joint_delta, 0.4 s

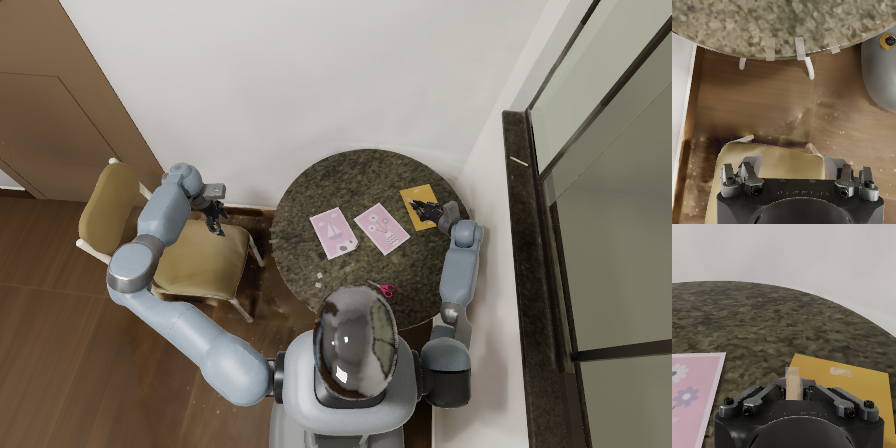R joints -36 73 43 69 -16 -24 -56, 680 -292 33, 72 44 -53, 52 -85 0, 15. L joints -40 -37 90 -63 -27 3 72, 549 401 94, 0 -17 -99, -100 1 0, 69. Camera -109 46 1370, 46 -3 -89, -2 -100 2

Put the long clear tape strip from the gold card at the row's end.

R557548401476493494500485 L500500500500500500500501
